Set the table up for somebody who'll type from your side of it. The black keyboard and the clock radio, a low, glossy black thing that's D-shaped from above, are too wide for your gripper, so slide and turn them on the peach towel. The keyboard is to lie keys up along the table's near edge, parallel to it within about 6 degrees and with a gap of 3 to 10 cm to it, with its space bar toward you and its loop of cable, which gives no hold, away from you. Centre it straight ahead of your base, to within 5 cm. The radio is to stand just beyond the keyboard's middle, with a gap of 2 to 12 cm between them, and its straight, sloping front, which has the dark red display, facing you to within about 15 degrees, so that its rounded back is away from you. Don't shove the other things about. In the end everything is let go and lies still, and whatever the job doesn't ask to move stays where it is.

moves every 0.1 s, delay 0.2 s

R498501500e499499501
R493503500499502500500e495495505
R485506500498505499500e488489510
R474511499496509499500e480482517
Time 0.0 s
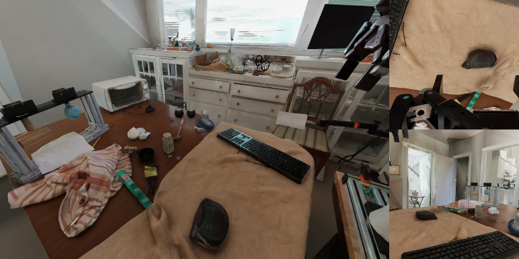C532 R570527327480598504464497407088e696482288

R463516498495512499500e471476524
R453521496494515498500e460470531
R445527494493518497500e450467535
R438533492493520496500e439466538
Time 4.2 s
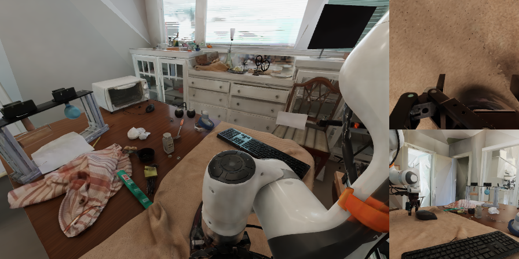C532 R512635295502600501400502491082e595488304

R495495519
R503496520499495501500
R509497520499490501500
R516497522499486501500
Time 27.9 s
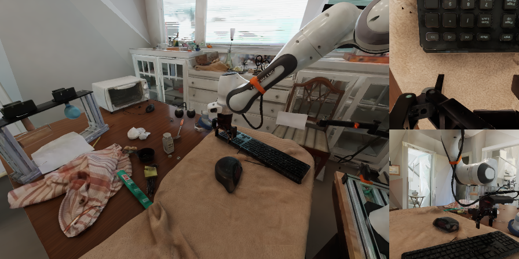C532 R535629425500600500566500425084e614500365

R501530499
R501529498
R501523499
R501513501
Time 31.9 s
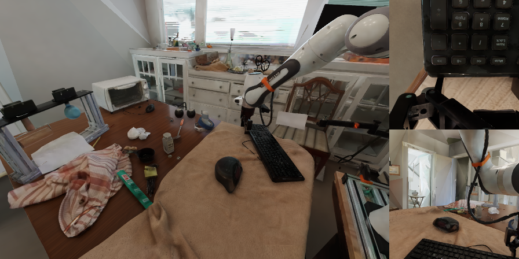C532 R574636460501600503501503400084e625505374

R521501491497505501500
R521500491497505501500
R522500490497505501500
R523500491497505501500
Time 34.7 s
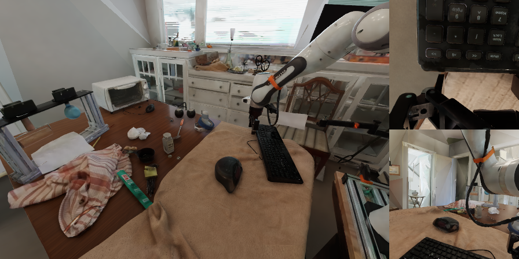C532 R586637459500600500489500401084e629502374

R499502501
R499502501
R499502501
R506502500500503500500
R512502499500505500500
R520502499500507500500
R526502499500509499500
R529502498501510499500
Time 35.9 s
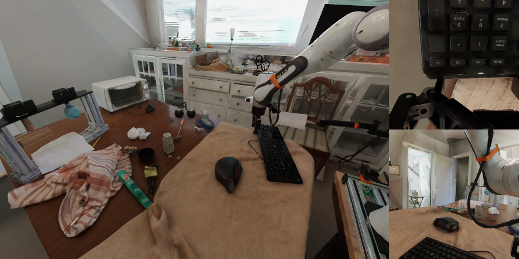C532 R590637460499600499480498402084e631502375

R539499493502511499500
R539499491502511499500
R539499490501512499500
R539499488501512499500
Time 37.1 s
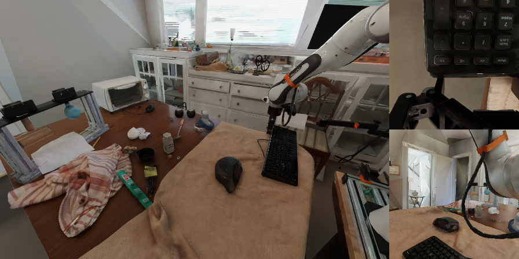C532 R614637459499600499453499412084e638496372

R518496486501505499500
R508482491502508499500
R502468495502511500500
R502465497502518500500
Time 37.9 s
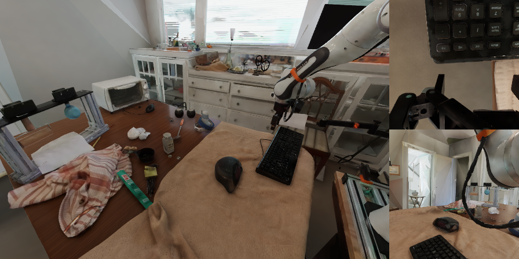C532 R620630459499600500434499425084e640492369

R525494497500528498494
R527496497500528498493
R527496498500528499500
R526496499500528499495
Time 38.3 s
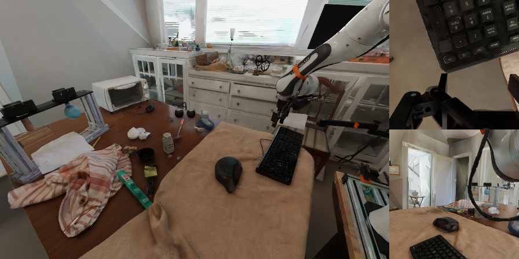C532 R625627460499600500416499445078e640490367

R526496499500528499500
R526496500500528499500
R526497501500528499500
R526497502499528499495
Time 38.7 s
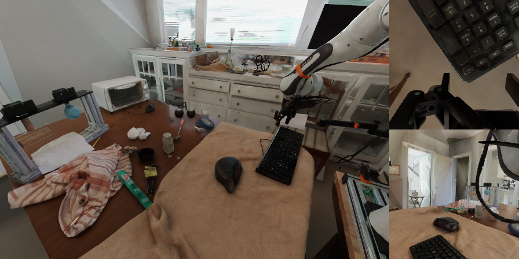C532 R633627461499600500405499470073e641490368

R526497503499528499495
R525498504500528499500
R525499505500529499500
R525501505500529499500
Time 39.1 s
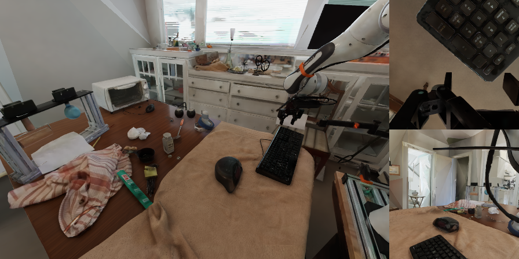C532 R640626462499600500400499497067e642490368

R525503506499528499500
R524505506499528498500
R522508506499528498500
R518512505499528498500
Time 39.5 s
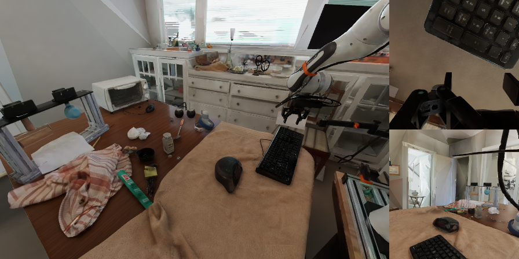C532 R647626464498600500403498524067e642491368

R514516504499528498500
R510518503500521498500
R507518503500514498500
R506516503501508498500
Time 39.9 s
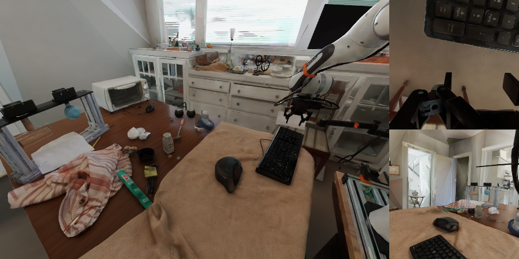C532 R651628465499600499413499549067e642493370

R506514504501505498500
R507513504502504498500
R507513504502504498500
R507513504502504498500
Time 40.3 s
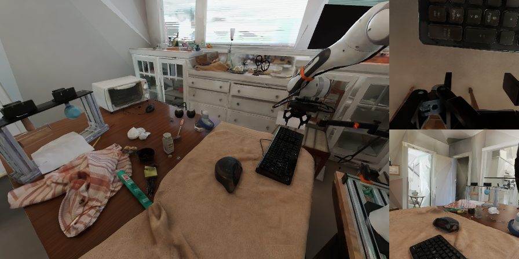C532 R651632464499600498416500555067e641495372

R507510504502503498500
R506507504502503498500
R506504504502502499500
R505503504502502499500
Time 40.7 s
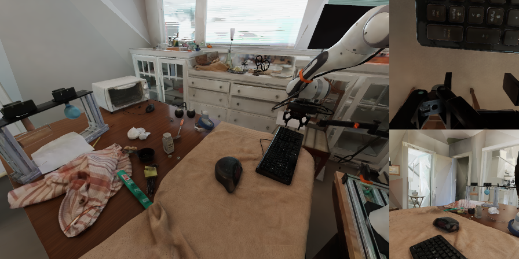C532 R652635464499600498417500556067e641497373

R505502504502502499500
R506503503502502499500
R505503502
R505503501
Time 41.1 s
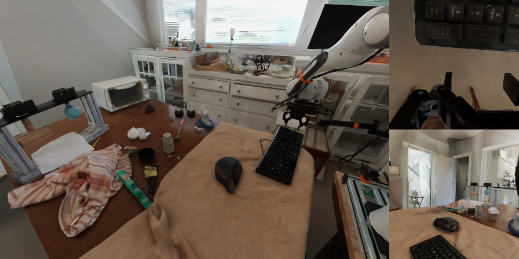C532 R652635465499600499417500556067e641497373

R504502499
R502500499
hold
hold
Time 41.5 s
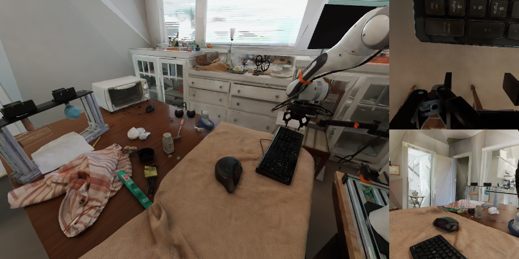C532 R653636466500600500418500557067e641498374

R499499499
R499499499
R499499499
R499499499
R499499499
R499499499
hold
R492498494500502500500
R484498489500504500500
R481498484500503500500
R480497480
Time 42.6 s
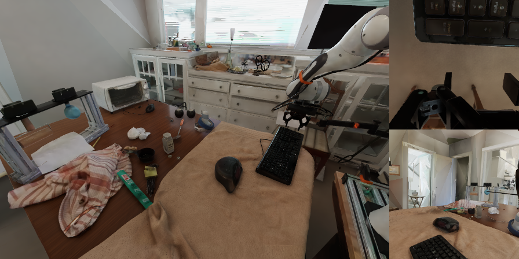C532 R653636466500600500419500558067e640498374

R483496479
R486495479500500500500
R486495479500499500500
R485495479
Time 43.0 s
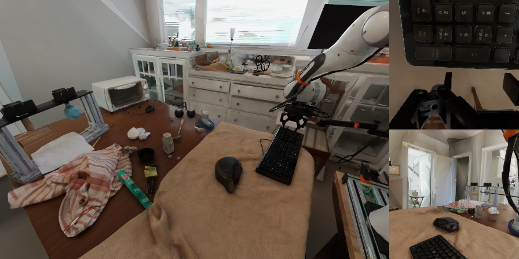C532 R647637462500600500420500560067e638496372

R483496476499497500500
R481497473498497500500
R480497471498497500500
R480497470498497500500
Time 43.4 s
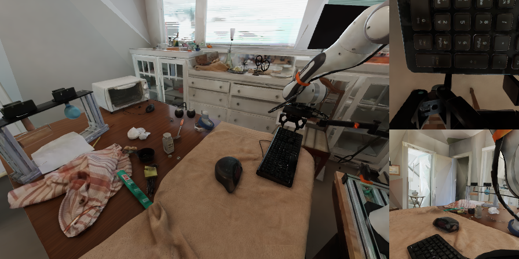C532 R643636459500600501419499559067e637494370

R480497469498497500500
R480497468498497500500
R480498468498497500500
R479498468498497500500
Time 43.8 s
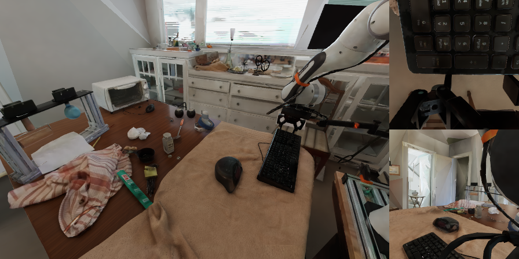C532 R638636454500600501418499557068e635492367

R479498467498497500500
R479499467498496500500
R479499467498496500500
R479499467498497500500
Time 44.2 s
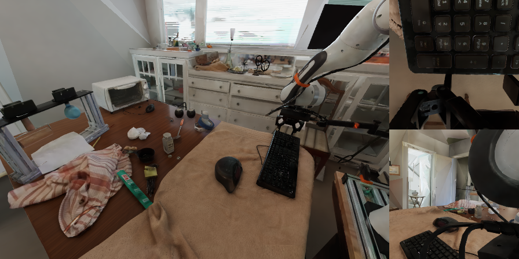C532 R633636449500600502416499555068e634489365

R480499466498497499500
R480499466498497499500
R481499465498498499500
R483499464
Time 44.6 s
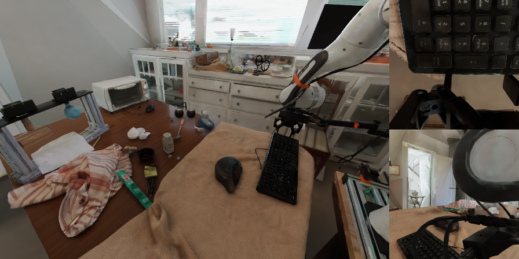C532 R629636445500600502415499553068e632487362

R485500465
R487500467
R489500470
R491500474497499500500
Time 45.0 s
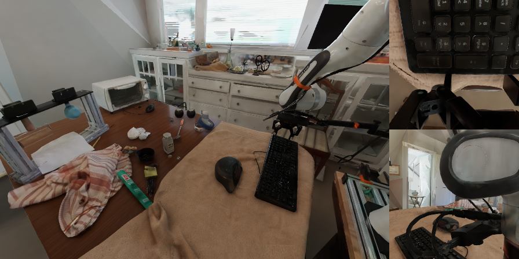C532 R624635438500600502415499552068e631485359

R492500476497499500500
R492500478
R492500478
R491500477
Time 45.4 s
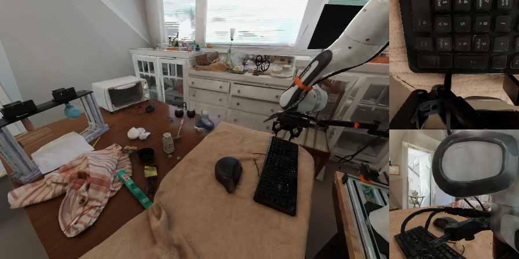C532 R622635434500600502415499552068e631484357

R490500476
R491500479
R492500481
R494500484
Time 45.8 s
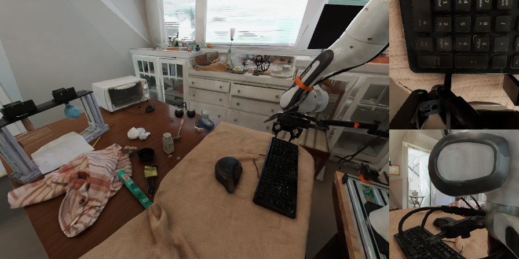C532 R621635432499600502415499552068e631483356

R495500485
R495500486
R495500486
R495501487
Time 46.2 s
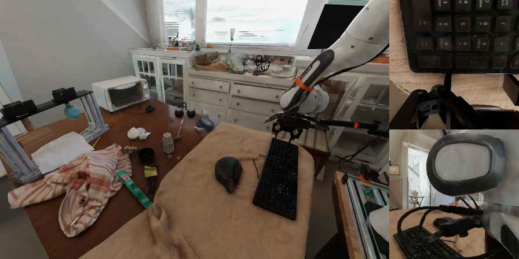C532 R621635431499600502415499552068e631483356

R497501489
R499501493
R500501495
R501501497
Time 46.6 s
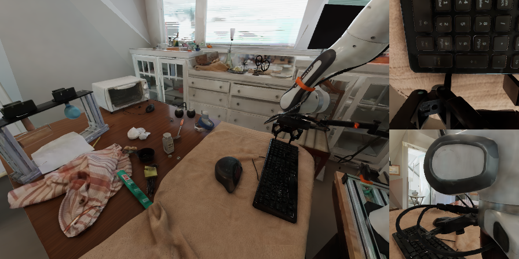C532 R619635429500600501415499552068e631482355

R501501498
R501501498
R501501498
R501501499
hold
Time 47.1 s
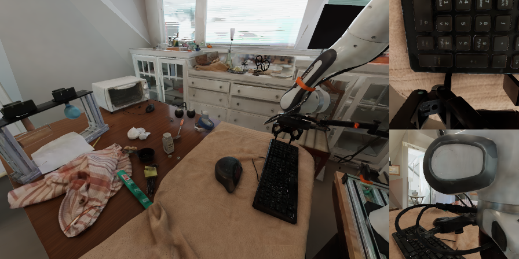C532 R619635428500600501414499552068e631482355

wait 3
R499501495
R497501490500501499500
R495501483
R493501477500502500500
R491501473
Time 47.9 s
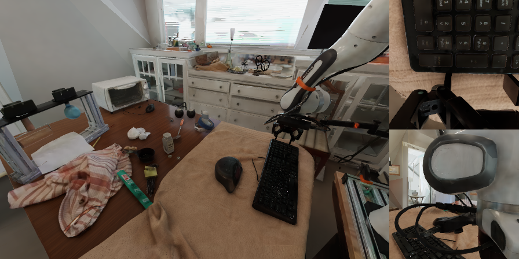C532 R619635428500600500414500552068e631482354

R490501472501503500500
R489501471501503500500
R488501472502503500500
R488500473502503500500
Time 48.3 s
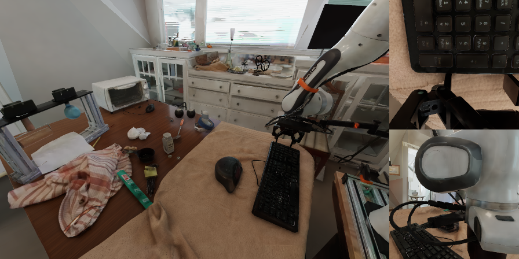C532 R617635421500600498415501553068e631480352

R488500474502503500500
R488499476503504500500
R488499477503504500500
R487498478503504500500
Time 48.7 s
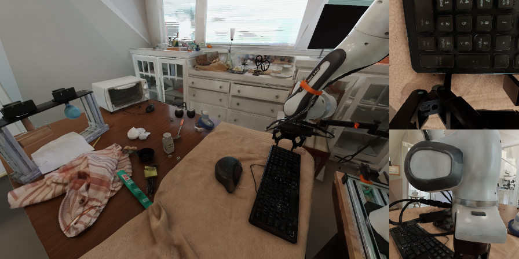C532 R614636412500600497416502555068e630478348

R487498479503504501500
R488497481503503501500
R488497483504503501500
R489497488504503501500
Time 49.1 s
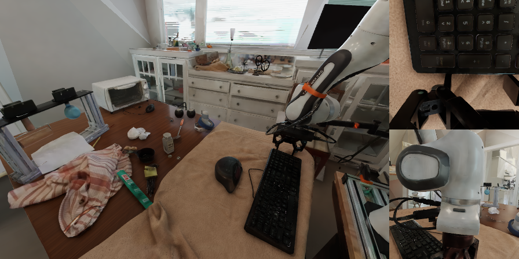C532 R612636405501600497418503557068e629477345

R490497492504503501500
R491496497504502501500
R492496500504502501500
R496494507504502501500
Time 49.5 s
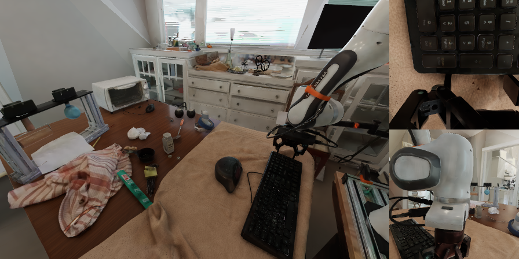C532 R610636400501600497419503558068e629476343

R499493512504502501500
R503474518504501502507
R506456523504501502507
R508433527504502502513
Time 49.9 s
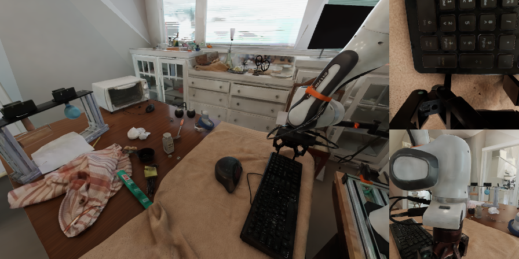C532 R609636398502600496419504558069e630475342

R506417529505503503507
R501431525505503504511
R498430522505503505505
R498430520504502504505
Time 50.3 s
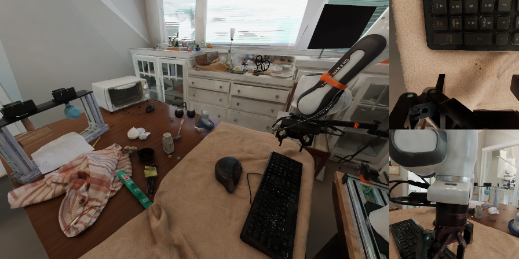C532 R613623401504600496419506558083e639470334

R499426520504502503500
R500422523505502503500
R500439523505503504500
R500459521505503504500
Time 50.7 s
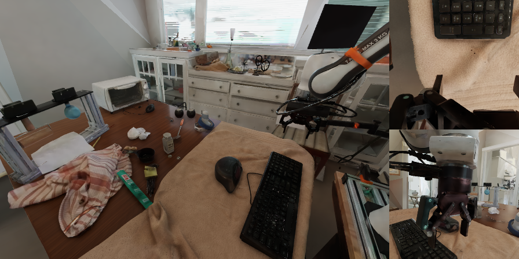C532 R614605402503600495418505558088e652466323

R500477518504503503500
R499488518504502502500
R499492518504502501500
R499492519504502501500
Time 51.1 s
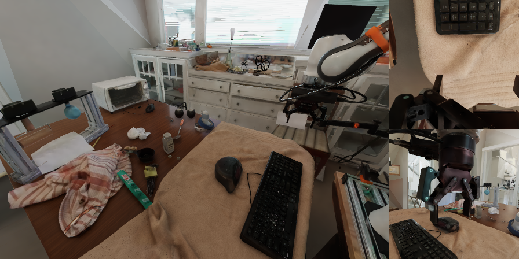C532 R614595403501600496419503558088e660466316

R498492518504502502500
R498494515503501501500
R499497510
R499500506
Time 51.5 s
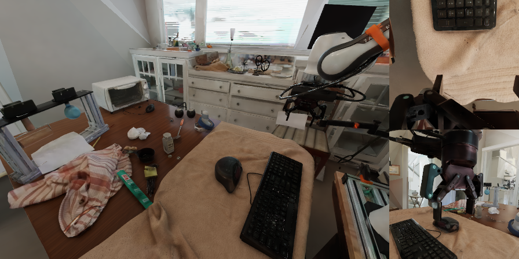C532 R614593406501600498420502559088e660466316

R499502503
R499503501
R499502500
hold
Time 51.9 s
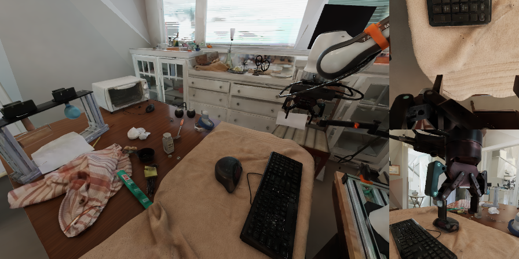C532 R614592408500600500420500560088e660466316

hold
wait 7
R495504485500494501500
R490509472500488501500
R488512464500486501500
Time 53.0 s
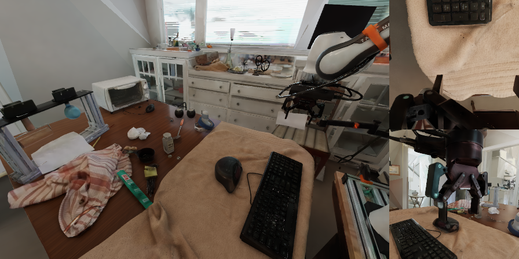C532 R614593408501600500420501559088e659466317

R487514457501483501500
R487513453501482501500
R489511456501483502500
R489511455501482502500
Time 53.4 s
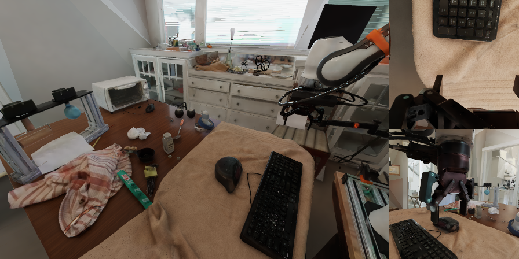C532 R610597400502600499412502548088e660466315

R489512454501481502500
R490511457501482502500
R489512456501482502500
R489513455501481502500
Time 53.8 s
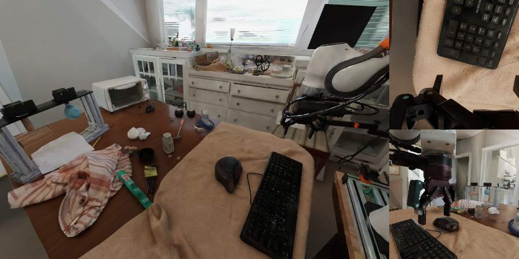C532 R605601388502600499405502532088e663466312

R490512458501482502500
R489513456501482502500
R488513455501481502500
R489512458501482502500
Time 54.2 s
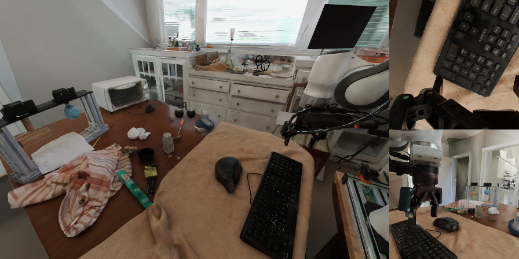C532 R601605376502600499401502515088e665466310

R489512457501482502500
R489513456501481502500
R490512459500483502500
R490513458500482502500
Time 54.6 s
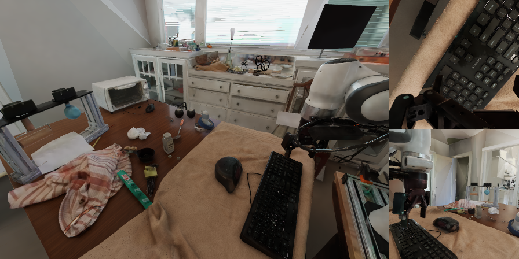C532 R597609364502600500400502498088e666466310

R489513457500481502500
R490512460500483502500
R489514456500484502500e532517562
R487514451499484503500e522516560
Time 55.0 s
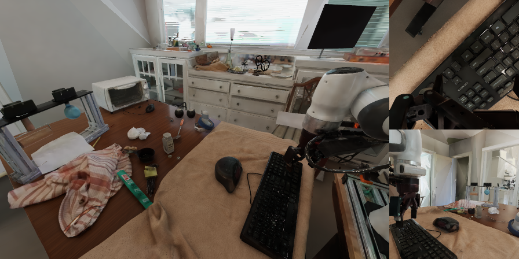C532 R593613354502600500402502478088e667467314

R487513450498485502500
R487512450498485501500
R488513452498484500500
R489513458499485501500
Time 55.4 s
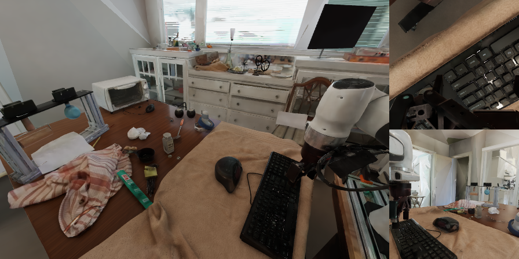C532 R589617342501600501408501461088e671470330

R489516459499485500500
R489518459500484500500
R490517463500485500500
R490518463501484499500
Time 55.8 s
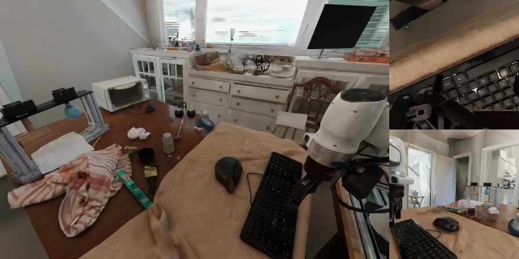C532 R584620328499600500416499446088e663470334

R489519462501484499500
R489518466501485499500
R487520468502483499500
R486520472502483499500
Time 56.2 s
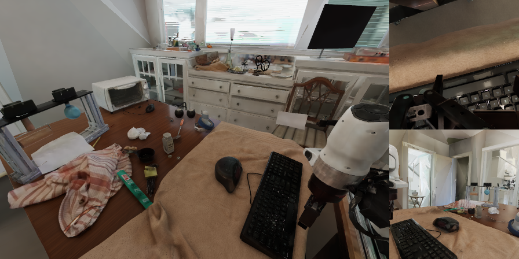C532 R581624315499600499426498432088e649468330

R486520477502484499500
R488522488504487500500
R491523496504490501500e461510416
R494524500504491501500e463514428
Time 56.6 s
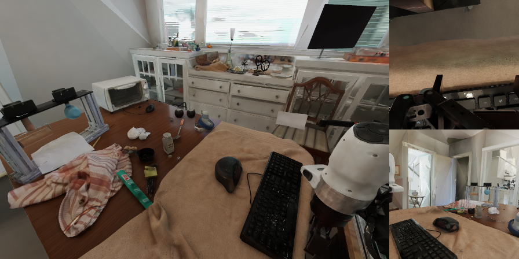C532 R578629304501600497437498422088e635467318

R498525501503492501500e463516441
R502524503503494500500e466515455
R503523505502496499500e468515467
R502520506502497499500
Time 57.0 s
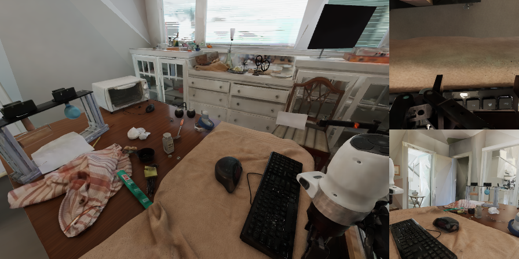C532 R575632302499600498442498418088e628469302

R499514508
R498512508
R498510507
R498509507
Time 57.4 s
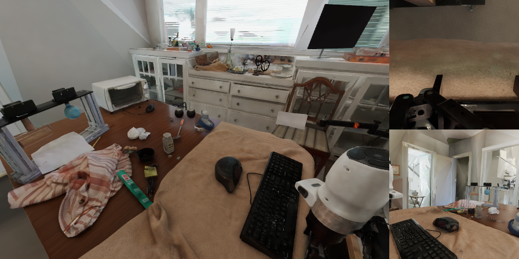C532 R576637301501600499446500416088e621472294

R498507507
R498504508
R499503508
R500502507
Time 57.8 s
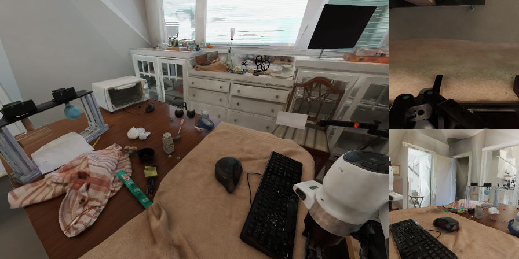C532 R576639301501600499446500416088e618474293

R500502507
R500502507
R500502507
R500502506
